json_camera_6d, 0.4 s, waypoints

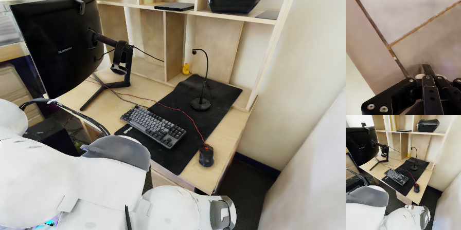R 154 288 845, 22 -42 88, -76 -64 -11, 0. Camera 631, 1 -77 -63
{"arm": {"position": [0.154, 0.288, 0.845], "rotation": [-0.607, 0.645, 0.464, -0.763, -0.636, -0.114], "gripper": 0.000}}

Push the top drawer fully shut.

{"arm": {"position": [0.119, 0.316, 0.832], "rotation": [-0.624, 0.643, 0.443, -0.758, -0.636, -0.146], "gripper": 0.000}}
